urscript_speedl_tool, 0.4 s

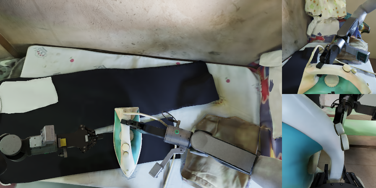R -52 836 165, -96 5 29, -5 -100 1, 28. L -135 840 121, 95 27 17, 18 0 -98, 0. Camera 948, 0 95 31, 100 0 0

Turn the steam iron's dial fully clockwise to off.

speedl(in_tool([0.001, -0.015, 0.001, 0.00, 0.00, 0.00]), a=5) # right
rq_move(255) # right
speedl(in_tool([-0.008, 0.000, 0.020, 0.00, 0.00, 0.00]), a=5) # left
rq_move(255) # left
